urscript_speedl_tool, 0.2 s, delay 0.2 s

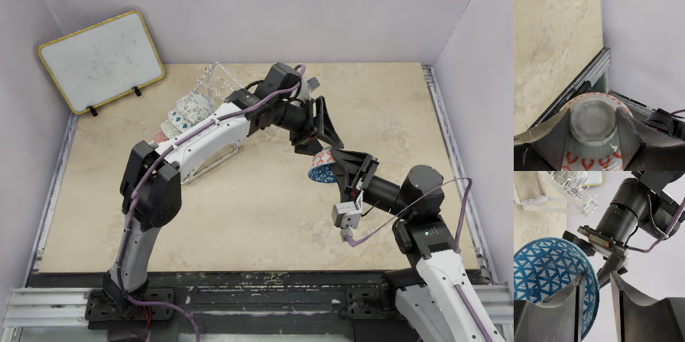R 164 692 412, -86 9 50, 0 -98 19, 26. L 173 742 474, 86 51 -2, 51 -86 -7, 47. Camera 963, 1 87 48, 100 -1 0

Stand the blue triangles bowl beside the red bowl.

speedl(in_tool([0.058, -0.002, -0.091, -0.01, -0.01, -0.01]), a=5) # right
rq_move(171) # right
speedl(in_tool([0.058, 0.009, -0.027, 0.03, 0.01, 0.02]), a=5) # left
rq_move(244) # left
